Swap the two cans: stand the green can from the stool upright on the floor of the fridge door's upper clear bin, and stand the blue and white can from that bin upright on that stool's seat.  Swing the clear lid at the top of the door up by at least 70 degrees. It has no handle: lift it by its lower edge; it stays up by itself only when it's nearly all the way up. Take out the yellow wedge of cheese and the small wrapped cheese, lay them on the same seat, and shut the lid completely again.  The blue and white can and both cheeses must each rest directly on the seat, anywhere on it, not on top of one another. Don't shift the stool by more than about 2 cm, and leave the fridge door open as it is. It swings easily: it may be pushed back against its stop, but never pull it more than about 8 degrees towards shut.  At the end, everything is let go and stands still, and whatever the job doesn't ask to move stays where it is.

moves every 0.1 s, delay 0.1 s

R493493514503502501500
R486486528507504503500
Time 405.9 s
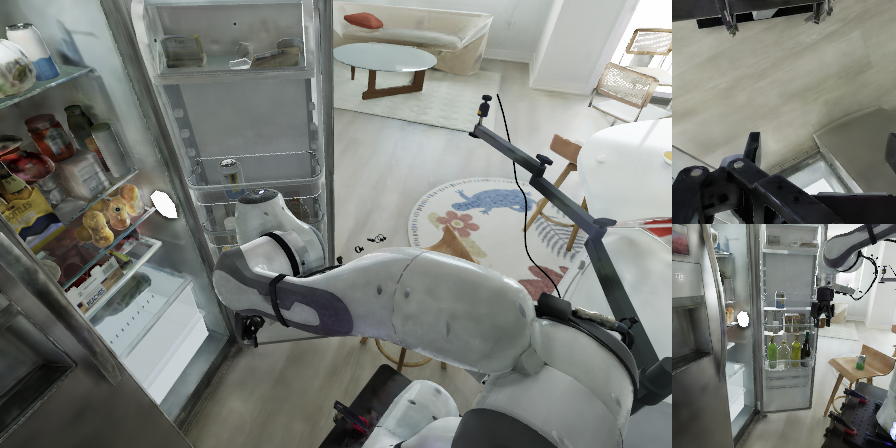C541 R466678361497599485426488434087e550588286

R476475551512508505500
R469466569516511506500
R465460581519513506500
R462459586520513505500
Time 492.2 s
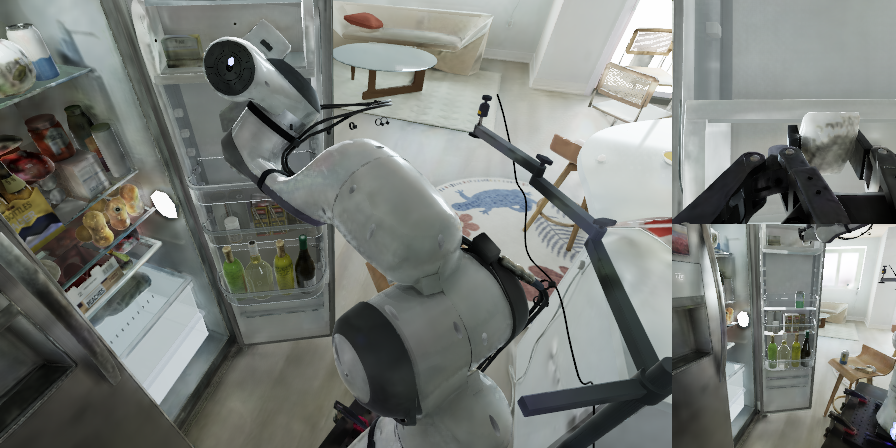C541 R463579458495538592400499495037e527584305

R555576505494518501490
R554572508494519501490
R552567510495519501490
R552564510495519501490
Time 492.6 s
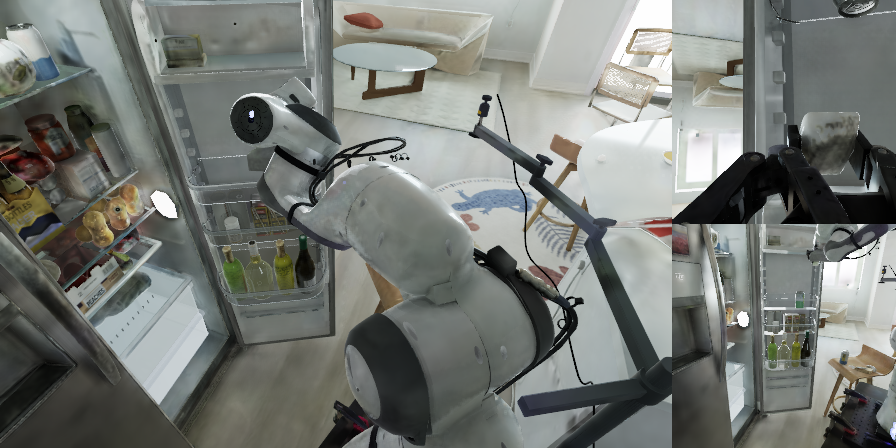C541 R479606460510546588401497513037e529583301

R551562512495519501490
R551562514495519501490
R550563517496519500490
R549563519496519500490
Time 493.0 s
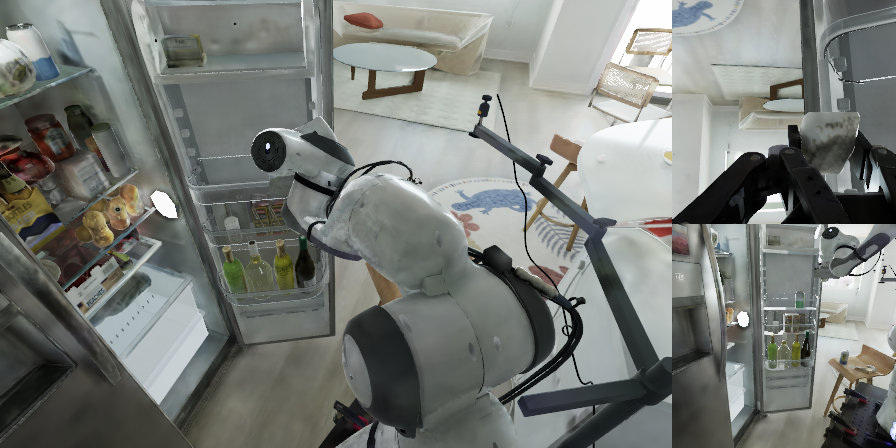C541 R495629461524553581405497531037e529584303

R548565519497519500490
R548565520497519500490
R547566519498518500490
R546566519498518500490
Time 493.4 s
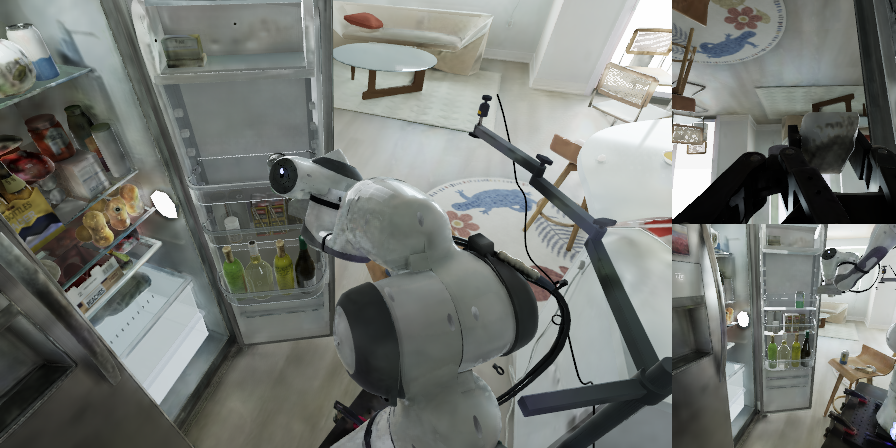C541 R510653462537559572412498547037e527584311

R544567518499517499490
R544568517500517499490
R542569516500516499490
R542571516501515499490
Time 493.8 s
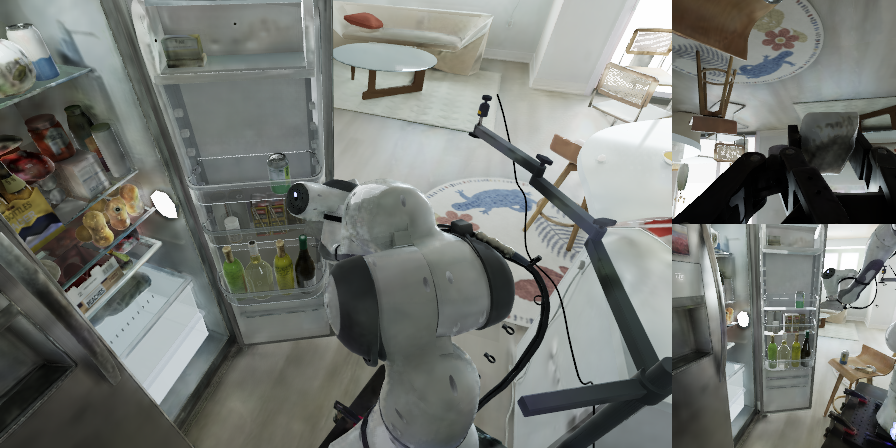C541 R524678462548562563421500561037e524587322

R541571515501515498490
R540572515502514498490
R538573515502514498490
R537574516503514498490
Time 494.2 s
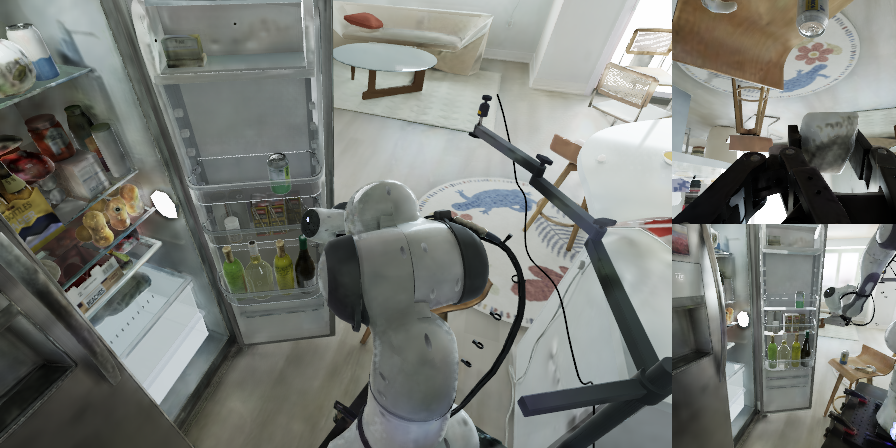C541 R536703460556564553430501572037e522592335

R537574519504513498490
R537574522504513497490
R538576524504513497490
R537577525504512497490
